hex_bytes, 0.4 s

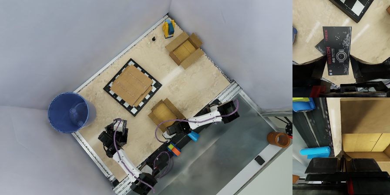R 225 1302 -55, -11 98 -14, -67 3 74, 2. L -186 1256 -109, 7 87 48, 99 0 -14, 80. Camera 1353, 0 99 11, 100 0 0

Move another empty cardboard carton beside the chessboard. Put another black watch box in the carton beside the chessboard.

7547BC6BB84971680D74D9BCBB6783A298E854E313
